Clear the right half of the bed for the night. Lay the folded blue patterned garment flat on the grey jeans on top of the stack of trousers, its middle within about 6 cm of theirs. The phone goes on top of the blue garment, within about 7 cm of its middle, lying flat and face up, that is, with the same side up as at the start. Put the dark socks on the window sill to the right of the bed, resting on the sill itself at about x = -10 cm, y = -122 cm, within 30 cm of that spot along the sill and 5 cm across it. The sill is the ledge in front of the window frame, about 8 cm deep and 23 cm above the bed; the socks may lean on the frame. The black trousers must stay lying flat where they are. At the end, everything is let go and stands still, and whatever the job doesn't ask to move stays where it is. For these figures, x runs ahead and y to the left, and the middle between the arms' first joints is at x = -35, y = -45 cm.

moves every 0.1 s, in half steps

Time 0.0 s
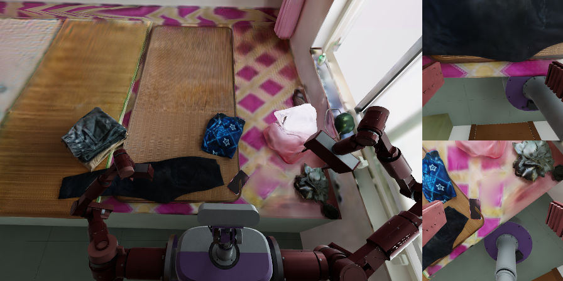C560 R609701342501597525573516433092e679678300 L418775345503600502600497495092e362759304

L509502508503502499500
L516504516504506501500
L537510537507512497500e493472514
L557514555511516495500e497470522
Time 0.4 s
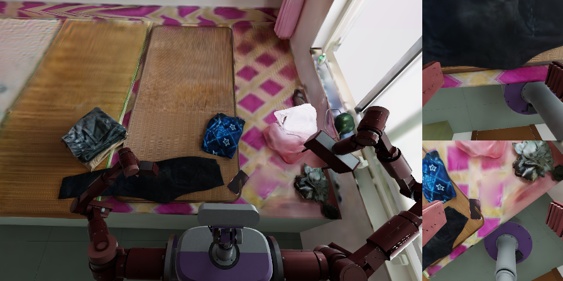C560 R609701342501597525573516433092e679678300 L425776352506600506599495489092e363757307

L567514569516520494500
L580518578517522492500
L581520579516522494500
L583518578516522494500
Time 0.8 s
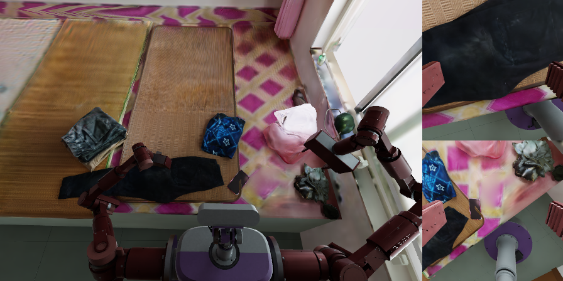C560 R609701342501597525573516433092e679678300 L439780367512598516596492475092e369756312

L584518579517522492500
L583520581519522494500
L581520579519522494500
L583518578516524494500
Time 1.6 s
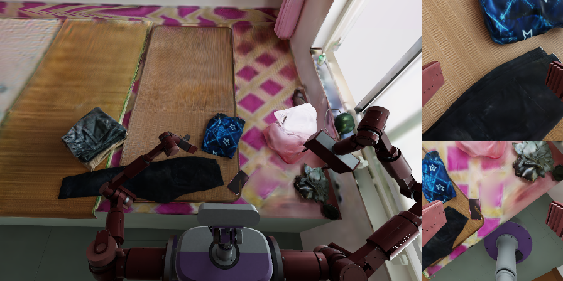C560 R609701342501597525573516433092e679678300 L479789405534588534580492441092e390757324

L584518579516522494500
L584518579516522494500
L584516576517522492500
L580516574516522491500
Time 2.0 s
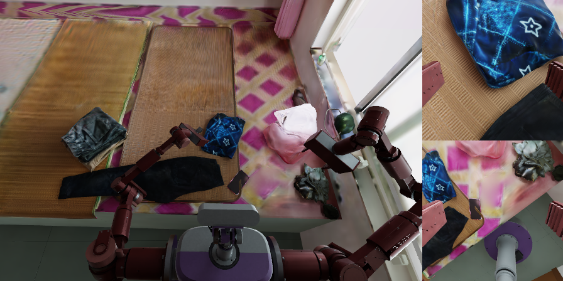C560 R609701342501597525573516433092e679678300 L495793421543582538571496429092e401756329

L567514562513518495500
L556510550511514495500
L539506531507510497500
L522504517503504499500
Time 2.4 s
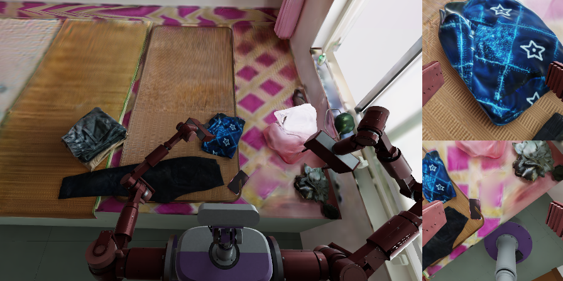C560 R609701342501597525573516433092e679678300 L507796433551577540563499422092e413753332

L510500507
hold
hold
hold
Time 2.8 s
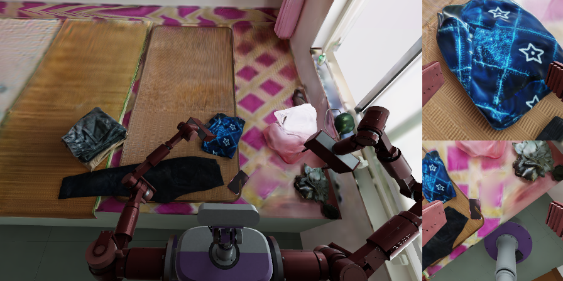C560 R609701342501597525573516433092e679678300 L508796433551577539562499422092e414753332

L503510499501500503460
L509520501498500506460
L521538502493498510483
L530554501489496512500
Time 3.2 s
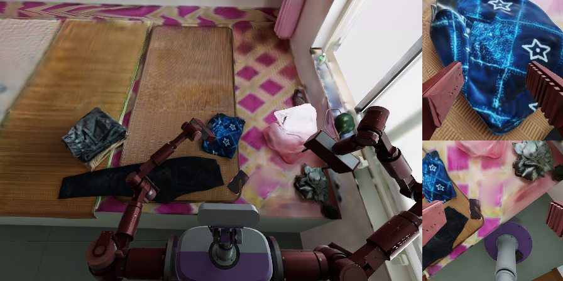C560 R609701342501597525573516433092e679678300 L510801434547579538563501422056e419752333

L529560500492496512500
L523558501493498510500
L514552500497498505500
L507544500
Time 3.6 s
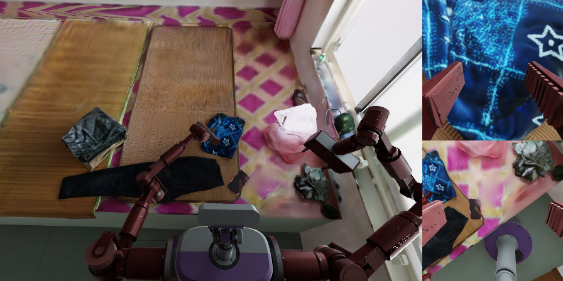C560 R609701342501597525573516433092e679678300 L515814434541584535564501424054e431750333

L501532498
L499518497
L500508500
hold
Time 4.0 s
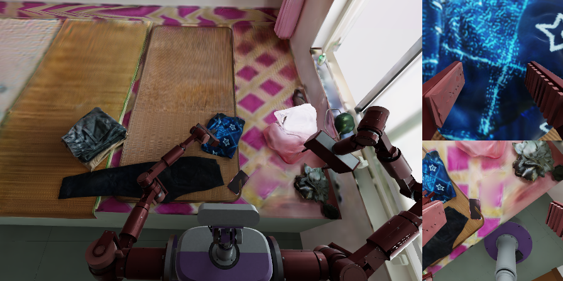C560 R609701342501597525573516433092e679678300 L515818434541584535565501424054e431752333

hold
hold
hold
hold
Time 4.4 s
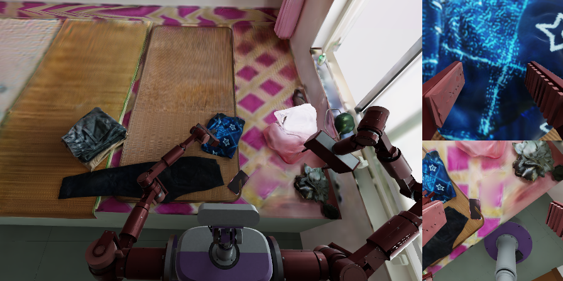C560 R609701342501597525573516433092e679678300 L515818434541584535565501424054e432752333

L500504500
L500506500
L500504500
hold
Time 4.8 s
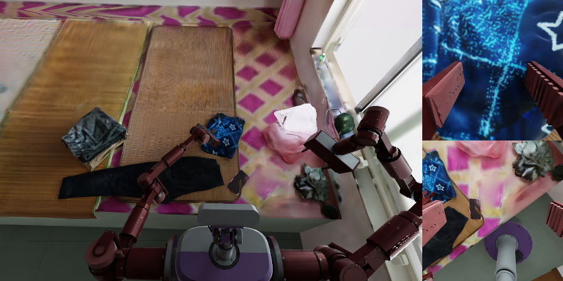C560 R609701342501597525573516433092e679678300 L515818434541584535565501424054e432752332

L500502500
L500506500
L500506500
L500500500
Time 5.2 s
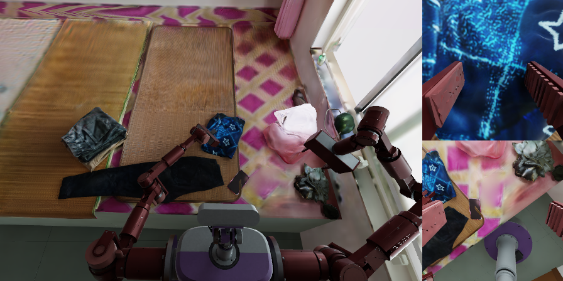C560 R609701342501597525573516433092e679678300 L515819434541584536565501424054e432752332

L500500500
hold
hold
L500498500500500500460
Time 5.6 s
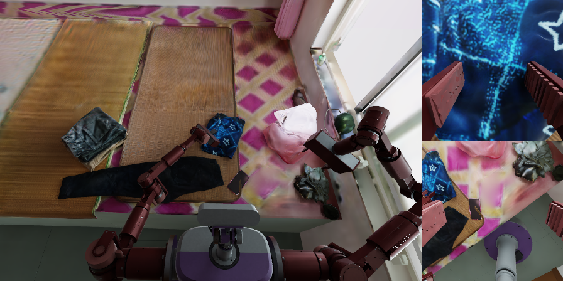C560 R609701342501597525573516433092e679678300 L515819435541584536565501424043e432752332

L500496500500500500460
L498500499500500500469
L500500500500500500482
L500500500500500500492
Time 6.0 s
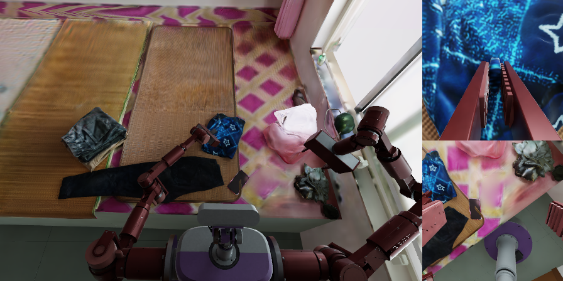C560 R609701342501597525573516433092e679678300 L515818435541584536564501424009e432752332

L500500500500500500492
L498500499500500500492
hold
hold
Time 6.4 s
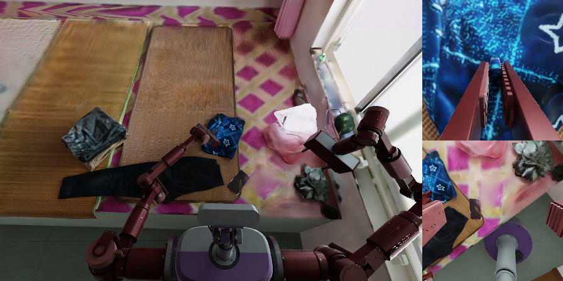C560 R609701342501597525573516433092e679678300 L515818434541584536564501424009e432752332

hold
L500488500
L498476499
L496450499
L494424501
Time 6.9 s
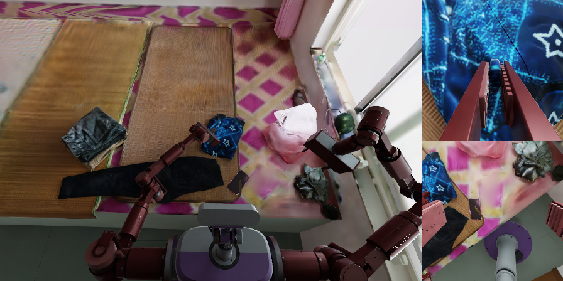C560 R609701342501597525573516433092e679678300 L514812434541584535564501423009e429750334

L489406502
L483396500500498500492
L467400499500494500492
L452408499500492500492
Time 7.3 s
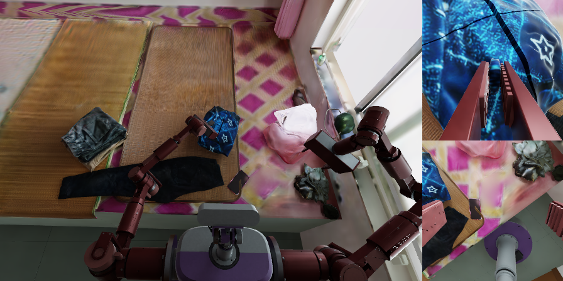C560 R609701342501597525573516433092e679678300 L510793433540585535566500425009e423744337

L429420498502488501492
L414430495503486499492
L396442492501482498492
L385446492500478500492
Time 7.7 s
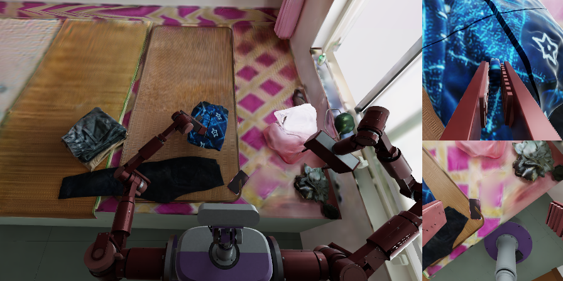C560 R609701342501597525573516433092e679678300 L489777431535585540575500434009e406742336

L379450490502478501492
L377450492502478501492
L376454491500478500492
L379456490501478498492
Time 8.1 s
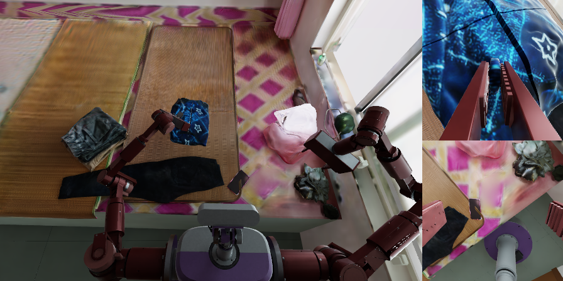C560 R609701342501597525573516433092e679678300 L463766429527585546585501448009e389741332

L379460490500478500492
L377464489500478500492
L374470490500478500492
L374474490502478501492
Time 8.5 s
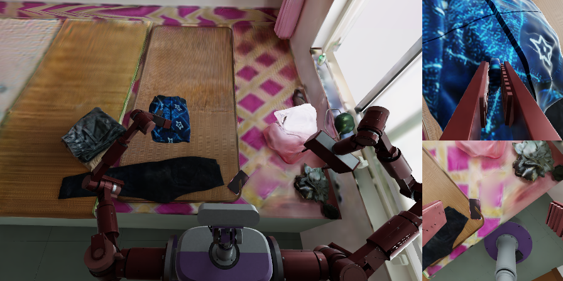C560 R609701342501597525573516433092e679678300 L440760427520585549592501461009e377740327

L374478490502476501492
L373482488500476500492
L371488487501476498492
L371492487501476498492
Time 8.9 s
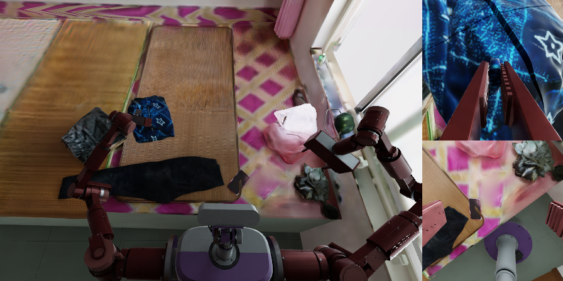C560 R609701342501597525573516433092e679678300 L409756424510585552598500480009e363740318

L371496487500478500492
L371498487500476500492
L369502486500476500492
L369502486502476501492
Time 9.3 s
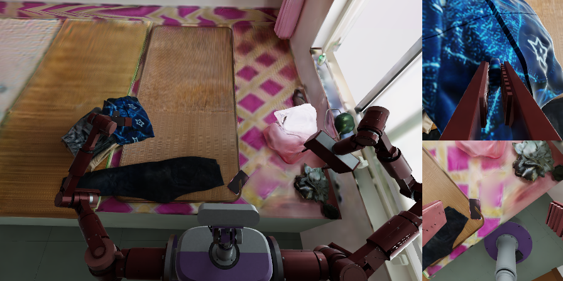C560 R609701342501597525573516433092e679678300 L384756422502585553600500495009e354739310

L371502487502476501492
L371502487500478500492
L371502487500478500492
L374504487500476500492
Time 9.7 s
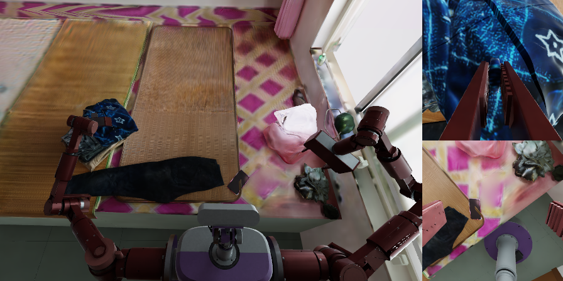C560 R609701342501597525573516433092e679678300 L356757419493585553599500513009e347738302

L387512488500480500492
L400518490500482500492
L421532492500486500492
L437540493502490501492
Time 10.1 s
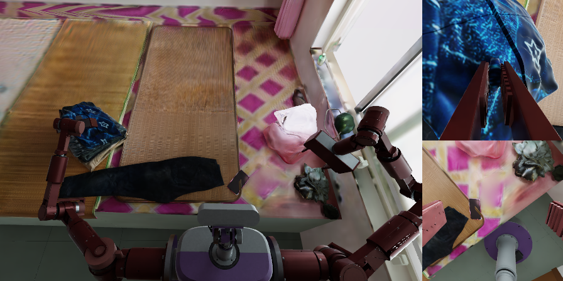C560 R609701342501597525573516433092e679678300 L334761417486585551596500527009e344737297

L456554494500492500492
L472564495
L485570497
L491574499
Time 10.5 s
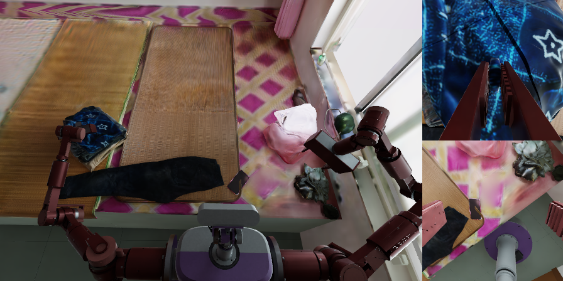C560 R609701342501597525573516433092e679678300 L327775416484585551595500530009e343741292

L496562499
L497550498
L497534498
L498520499
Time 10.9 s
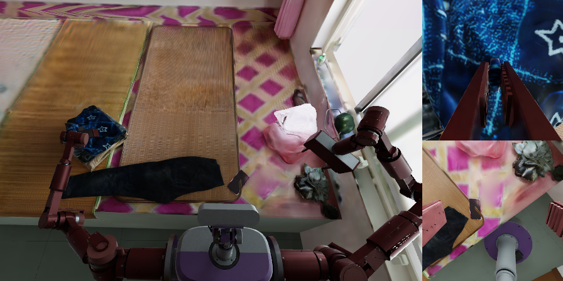C560 R609701342501597525573516433092e679678300 L326785416484585551595501530009e343744289

L500508500
hold
hold
hold
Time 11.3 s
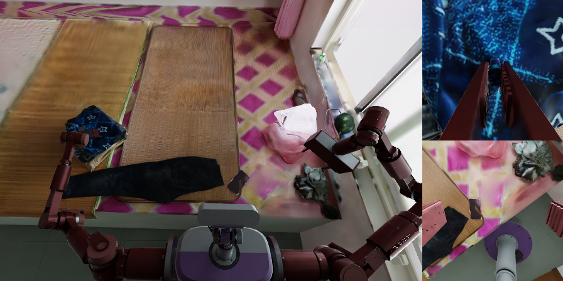C560 R609701342501597525573516433092e679678300 L326786416484584551596501530009e343745289

L500500500502498501532
L500500500500498500532
L500500500500500500516
hold
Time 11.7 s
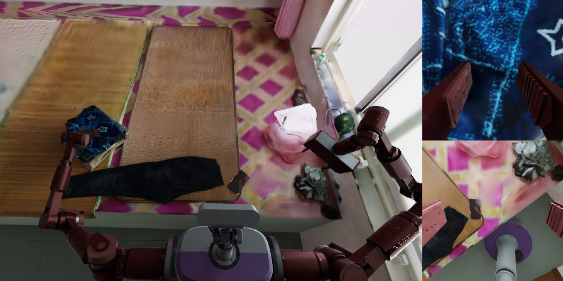C560 R609701342501597525573516433092e679678300 L326786416483584551595501531040e343745289

hold
hold
L503490499
L506480499
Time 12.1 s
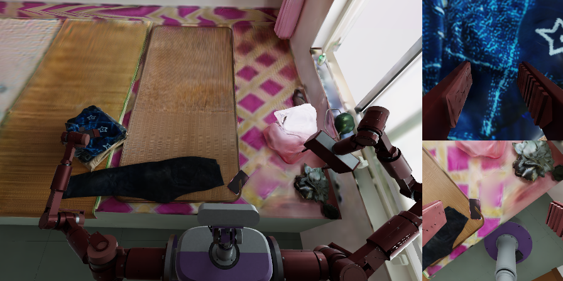C560 R609701342501597525573516433092e679678300 L327785416483584551595501530040e343745289

L512458496
L521440495
L540438491500504500521
L558442486500508500521
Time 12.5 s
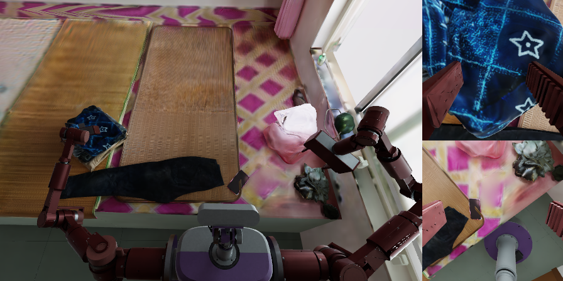C560 R609701342501597525573516433092e679678300 L334773414484584551596501528059e342742290

L581462480500510500536
L599480475499512502532
L611494472497514501509
L618502469498514499500
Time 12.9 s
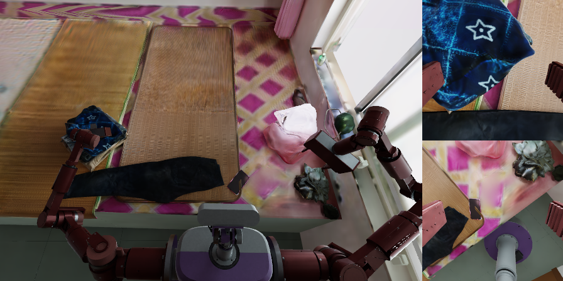C560 R609701342501597525573516433092e679678300 L355768409489585552598501520092e343743290

L621504468500516500500
L621504468499516502500
L621504468497516501500
L622504469498516499500
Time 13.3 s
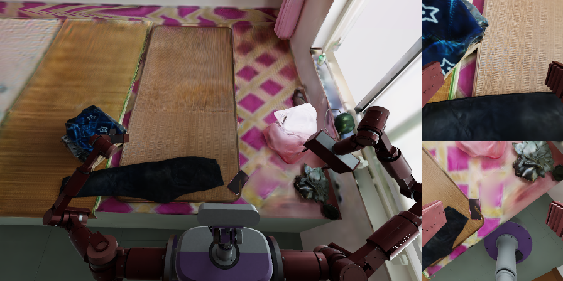C560 R609701342501597525573516433092e679678300 L378769402494585552600501509092e345746292

L622504469500516500500
L622504469499516502500
L622506469497516501500
L622508469498516499500
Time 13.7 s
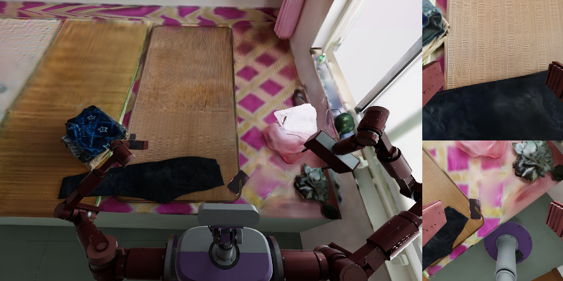C560 R609701342501597525573516433092e679678300 L408771395501586551600501496092e353750300

L621512468500514500500
L621514468500516500500
L620516470498516499500
L620518470497514501500e568530542
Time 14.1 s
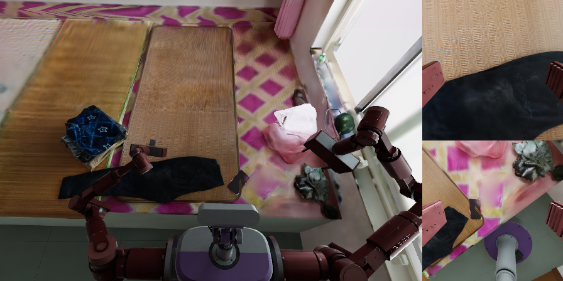C560 R609701342501597525573516433092e679678300 L434774388506587550599501485092e363754309

L621520468500516500500e574534541
L621524468500516500500
L618528469497514501500
L620528470498516499500
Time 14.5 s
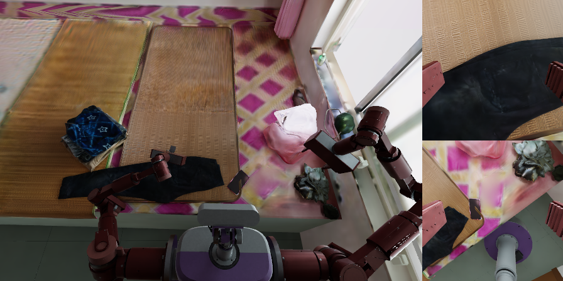C560 R609701342501597525573516433092e679678300 L460780381512587548596502473092e379760316

L618532469498516499500
L616534468498514499500
L618536469500514500500e582528515
L618540469500516500500e585528510
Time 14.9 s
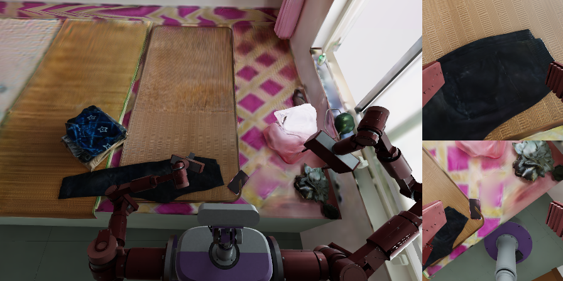C560 R609701342501597525573516433092e679678300 L485787375517587546593502463092e395764321

L616544468498516499500
L613544468497514501500
L612546470497514501500
L615548469498514499500
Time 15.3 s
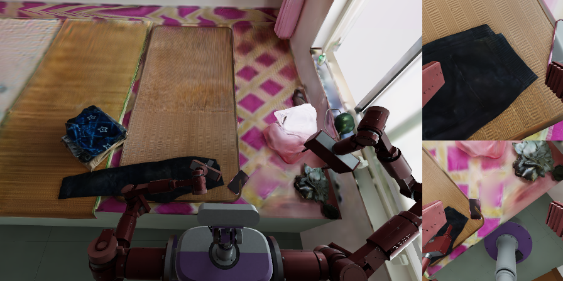C560 R609701342501597525573516433092e679678300 L510797368521588542588501453092e412767322

L613548468500514500500
L613548468500514500500
L611546469498514499500
L608546469498514499500
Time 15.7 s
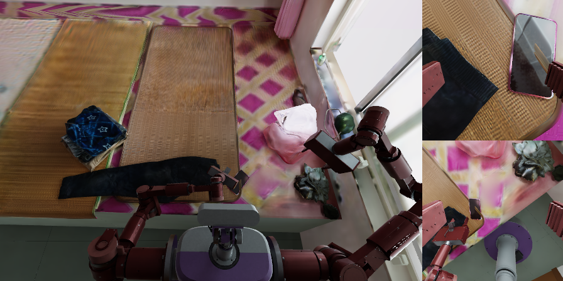C560 R609701342501597525573516433092e679678300 L534808362526588539583501444092e428768322

L590538474498512499500
L575530478498510499500
L549520485500506500500
L528512490
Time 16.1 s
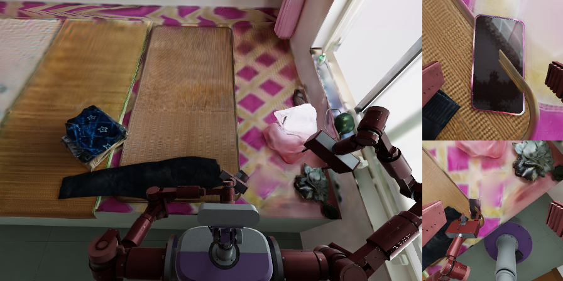C560 R609701342501597525573516433092e679678300 L548814358528588537579500439092e438768320

L515506496e509488508
L504500498e500488510
hold
hold
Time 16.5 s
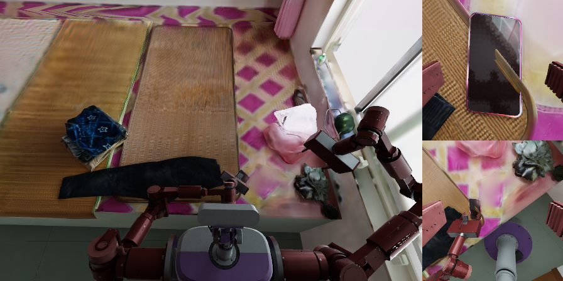C560 R609701342501597525573516433092e679678300 L549815358528589537579500439092e439766321

hold
L502508504500502500500
L507514507
L511528512497502501500
L514538519
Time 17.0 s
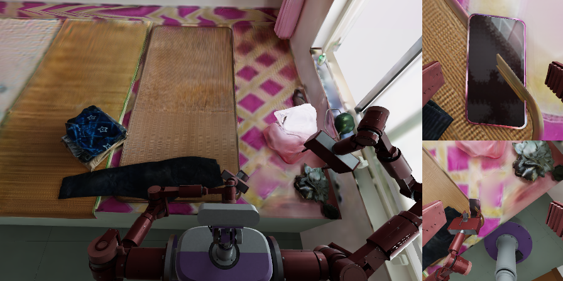C560 R609701342501597525573516433092e679678300 L550819361528589536579500438092e440766321

L512538515e505492506
L507536507e501492506
L502530504
L501524503
